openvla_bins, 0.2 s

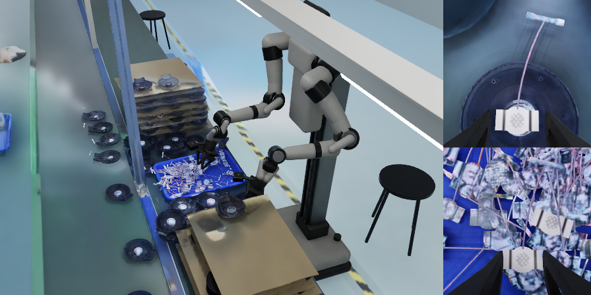R -96 81 2020, -39 86 32, -48 -48 73, 38. L 107 220 1839, -43 71 56, 12 -57 82, 50. Base. Camera 1245, 0 -83 -56

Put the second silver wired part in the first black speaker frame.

127 127 126 128 128 128 0 128 128 128 127 128 128 142 128 128 128
